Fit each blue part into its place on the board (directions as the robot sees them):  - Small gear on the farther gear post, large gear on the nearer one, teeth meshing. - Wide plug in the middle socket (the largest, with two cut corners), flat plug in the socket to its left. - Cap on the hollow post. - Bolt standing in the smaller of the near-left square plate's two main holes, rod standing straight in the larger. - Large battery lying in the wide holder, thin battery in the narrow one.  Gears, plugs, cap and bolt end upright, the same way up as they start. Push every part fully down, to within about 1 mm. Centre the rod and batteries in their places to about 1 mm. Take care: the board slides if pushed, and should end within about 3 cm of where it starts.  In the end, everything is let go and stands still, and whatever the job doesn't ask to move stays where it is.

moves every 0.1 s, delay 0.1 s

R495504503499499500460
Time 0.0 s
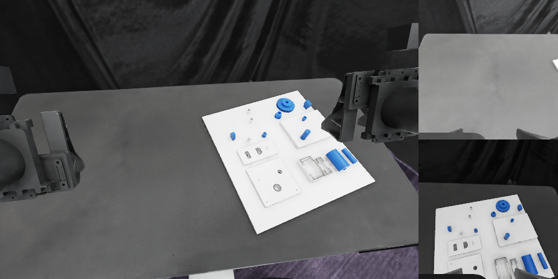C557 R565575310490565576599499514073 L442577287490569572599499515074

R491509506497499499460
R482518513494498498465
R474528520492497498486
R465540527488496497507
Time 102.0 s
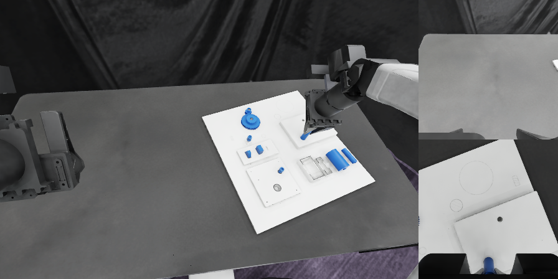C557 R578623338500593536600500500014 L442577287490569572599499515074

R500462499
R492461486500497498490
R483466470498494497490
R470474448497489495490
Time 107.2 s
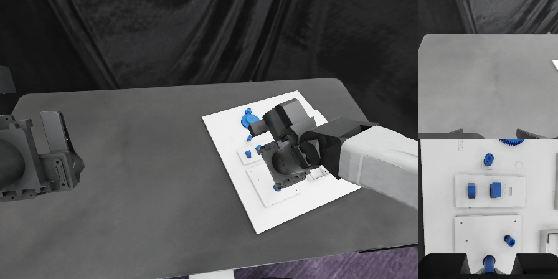C557 R549624298503595532592485535013 L442577287490569572599499515074

hold
R501501499501501504490
R502503500501501507490
R503504499502501510490
R503504499503500512490
R503503499504499512490
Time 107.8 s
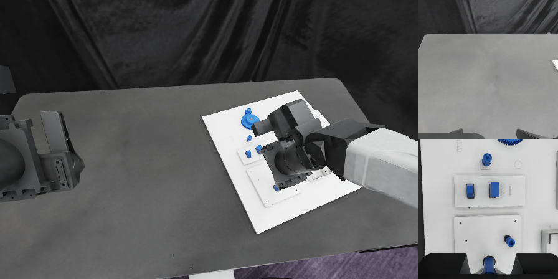C557 R550625298499595532593490534013 L442577287490569572599499515074

R503501499504499512490
R502500499503499508490
R501500499502498505490
R501500499502498502490
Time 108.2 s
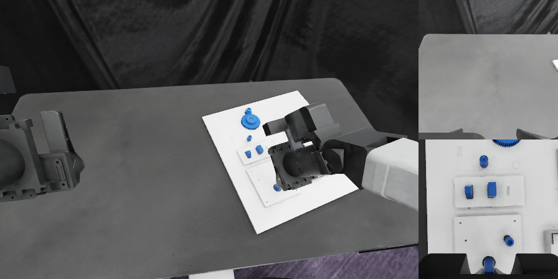C557 R550625298490593534594498533013 L442577287490569572599499515074

hold
hold
hold
hold
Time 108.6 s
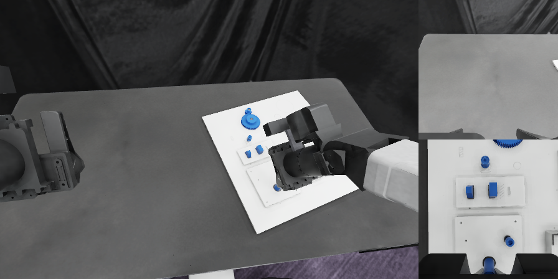C557 R550625298488593535594499534013 L442577287490569572599499515074

hold
hold
hold
hold
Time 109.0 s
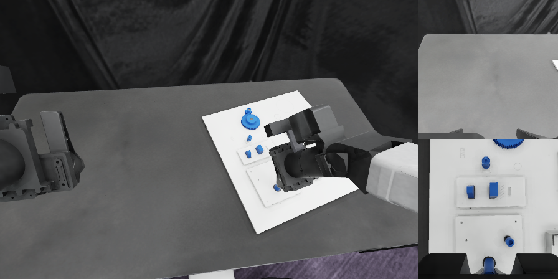C557 R550625298487592536594499534013 L442577287490569572599499515074

hold
R501500499499500500517
R501500499500500500517
R500500499500500500517
hold
R501497503
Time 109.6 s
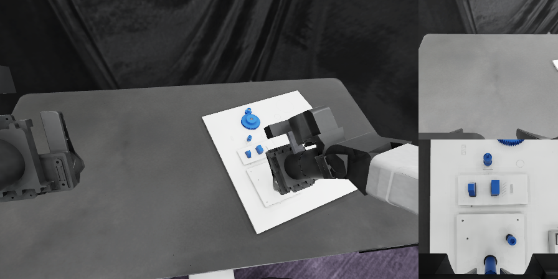C557 R550626297486593535594501535032 L442577287490569572599499515074

R501497503
R501485503
R501473503
R501465503
R502462501
R513470500497501498516
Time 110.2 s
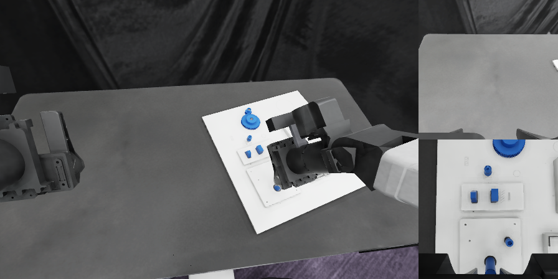C557 R549620300485591538594501535031 L442577287490569572599499515074

R525478500494500496516
R547488507492499495509
R560496514490498495500
R571503520488496496500
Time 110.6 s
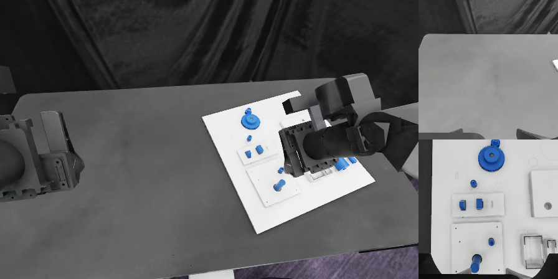C557 R558611305487591540595499532047 L442577287490569572599499515074

R574508522487493496500
R572508521487491497500
R569506521488490497500
R553513516489490498500
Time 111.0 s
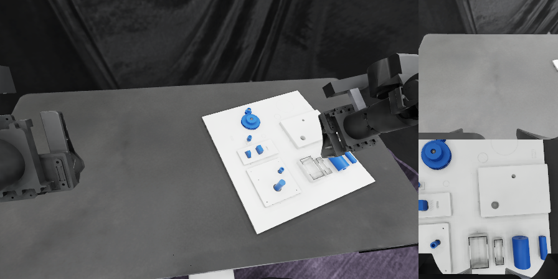C557 R585612315492594534595497530046 L442577287490569572599499515074

R540522509490491499500
R518529498490492501500
R505531493491494502500
R499525493494496502500
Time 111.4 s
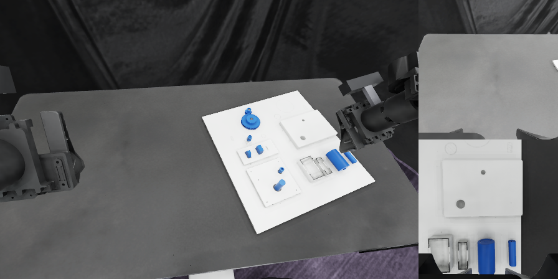C557 R598616320493595529594496535046 L442577287490569572599499515074

R498522494495497502500
R498518496496498501500
R499514499
R499513499
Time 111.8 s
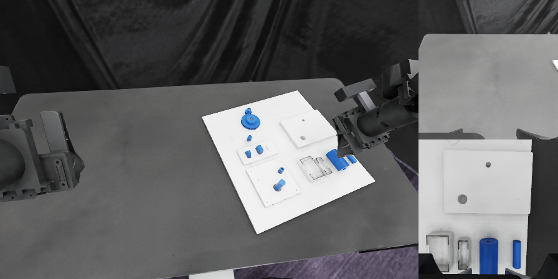C557 R598620319491596526593499538046 L442577287490569572599499515074

R499512499
R499512498497500501500
R499511498
R499507498
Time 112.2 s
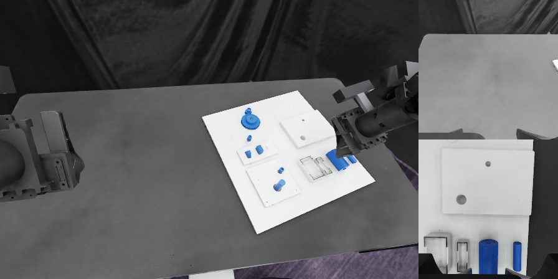C557 R598622319491597525592499538046 L442577287490569572599499515074

R499502500
R500500501
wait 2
R500505500
R501511501
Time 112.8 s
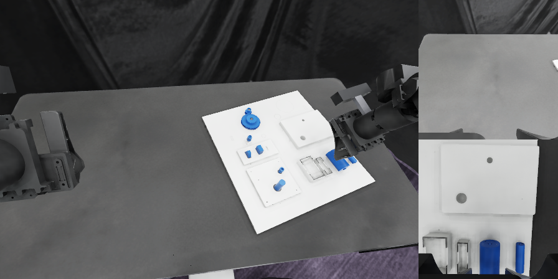C557 R598623319490597524592500538046 L442577287490569572599499515074

R501517500
R501520500
R502516500
R502511502
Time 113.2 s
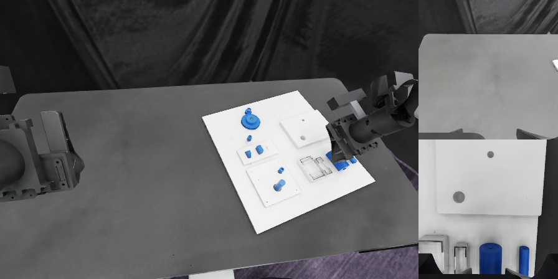C557 R598628318490597523592501538046 L442577287490569572599499515074

R502505503
R502503502
R502502501
R502502499
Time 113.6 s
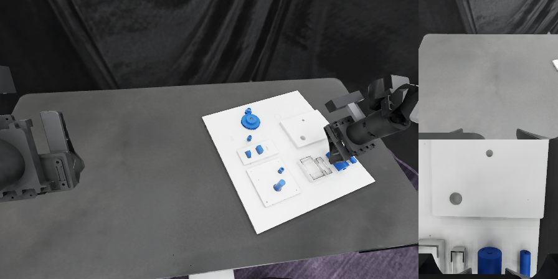C557 R598630319490597524592500538046 L442577287490569572599499515074

R502501499
R501501499
R501501498
R501501499
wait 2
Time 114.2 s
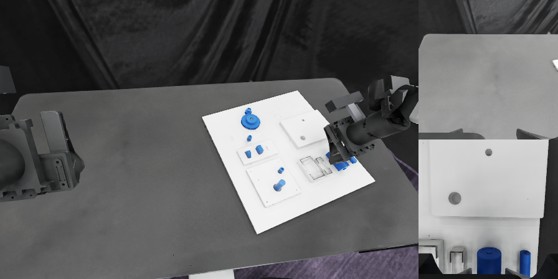C557 R598630319490597524592500538046 L442577287490569572599499515074

hold
hold
R500499500500501500468
R500499500500501500468
R500500500500501500481
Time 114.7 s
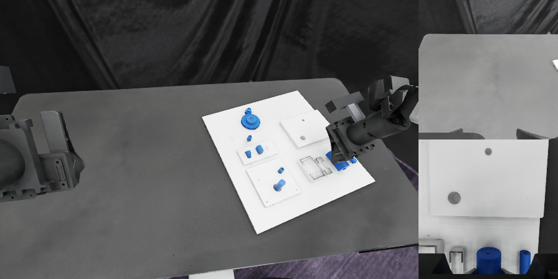C557 R598631319490597524592500538034 L442577287490569572599499515074

R500500500500501500486
R500499500500501500486
R500500500500501500486
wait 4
R500487500
R500475500
R500468500
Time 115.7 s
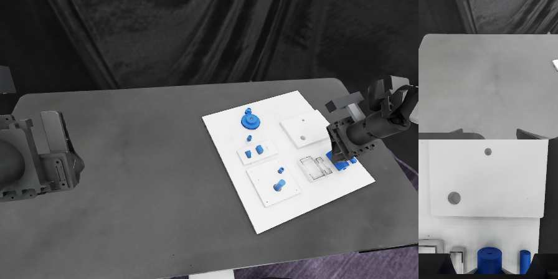C557 R598630319490597523593500538030 L442577287490569572599499515074

R501462500
R494460495499500499490
R487458489497500499490
R466466481493500497490
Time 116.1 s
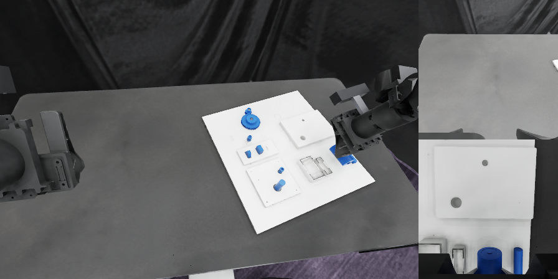C557 R598625320490597523593501537030 L442577287490569572599499515074

R449472475491501495490
R440483473490500495490
R445491472489501494490
R471502475492504495490
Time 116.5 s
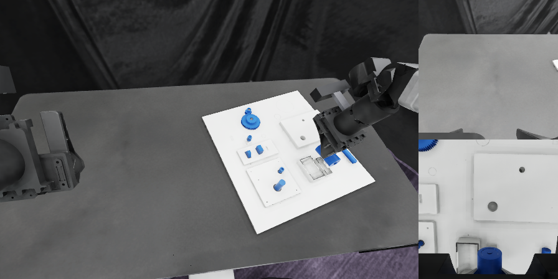C557 R582621317490598516592502539030 L442577287490569572599499515074

R490509480494504495490
R503509486497504495490
R505505495500502495490
R504500502502501496490
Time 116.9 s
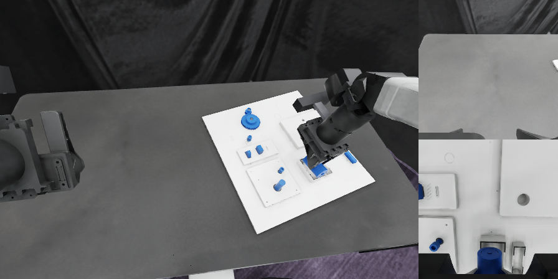C557 R576625311492599508593504537030 L442577287490569572599499515074

R503497504503500497490
R502497503503500497490
R502496502502500497490
R503496501502500497490
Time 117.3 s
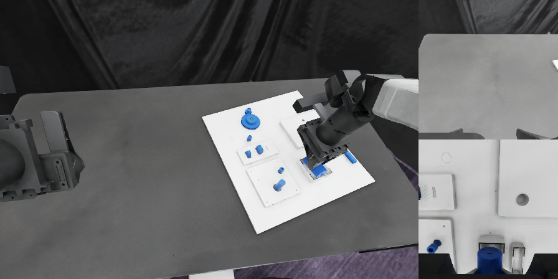C557 R576625311493599509593503536030 L442577287490569572599499515074

R503496501502500497490
R502496501502500497490
R501496501
R501496501
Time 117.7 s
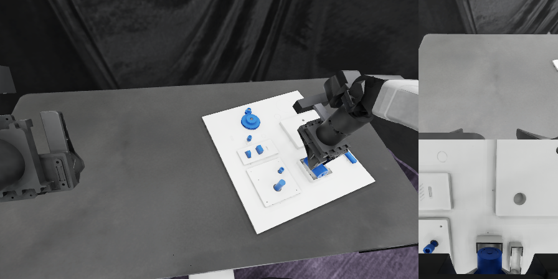C557 R577626311495599509593501536030 L442577287490569572599499515074

R500495501
R500495501
R499496501
R499497500
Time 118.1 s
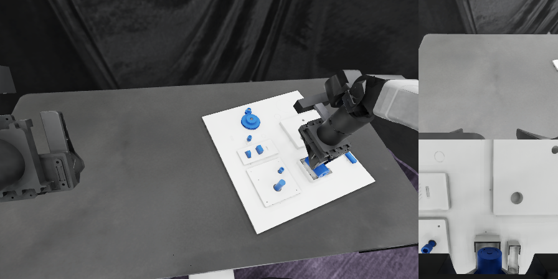C557 R578625311496599510594500535030 L442577287490569572599499515074

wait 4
R495502500499499502490
R492504500499499504490
R491505503500499504490
R490505506501499505490
R490505507501499505490
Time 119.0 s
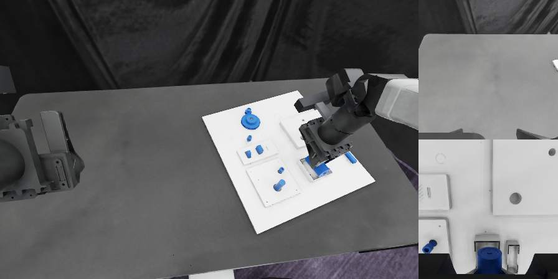C557 R578625312496599511594500535030 L442577287490569572599499515074

R490505506501499505490
R494505504500499502490
R498505502499499500490
R498505500
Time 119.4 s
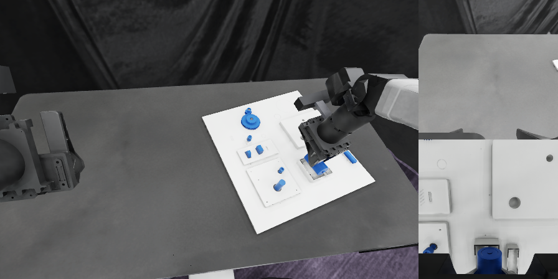C557 R577625313495599513594500535030 L442577287490569572599499515074

R497505500
R497505500
R497505500
R497505500
R497505500
R498505500
R498505500
R499504500
R499504500
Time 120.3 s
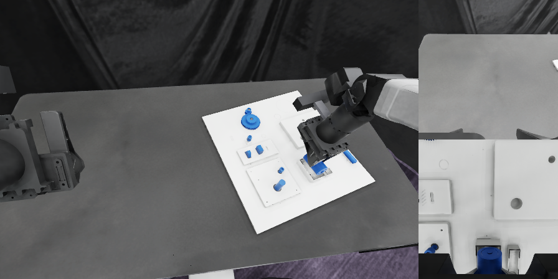C557 R577625313495599513593500536030 L442577287490569572599499515074

R499503501
hold
hold
R500498502
